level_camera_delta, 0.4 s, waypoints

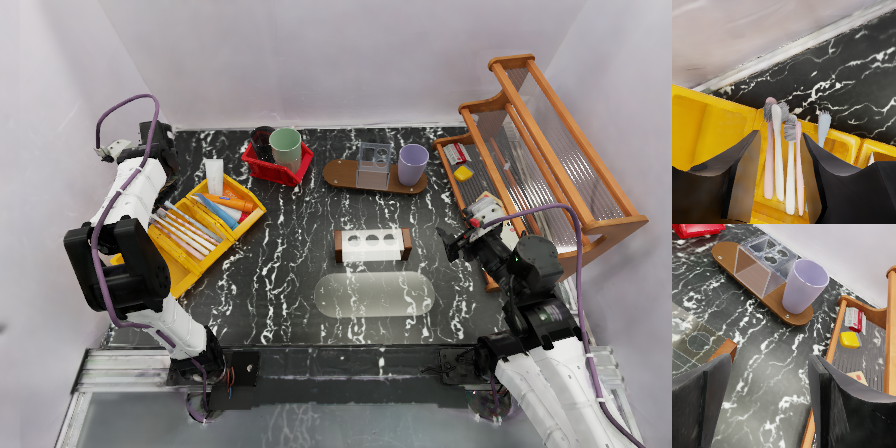R 227 619 373, -45 12 88, 83 -31 46, 61. L -466 696 481, -71 68 18, 36 13 92, 29. Camera 849, -2 86 51, 100 2 0

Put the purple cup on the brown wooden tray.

R532522509495531457499 L500499501500500500499
